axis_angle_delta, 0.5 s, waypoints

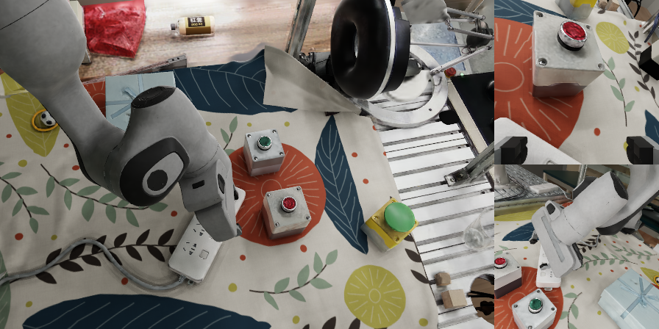R 582 -1 80, 39 -42 -82, -17 -91 38, 76. Camera 478 -265 822, 18 43 -89, 97 -23 8

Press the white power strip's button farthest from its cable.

position: -2.9 0.4 7.2; rotation: -0.70 0.65 -0.29 0.3; gripper: 7.8
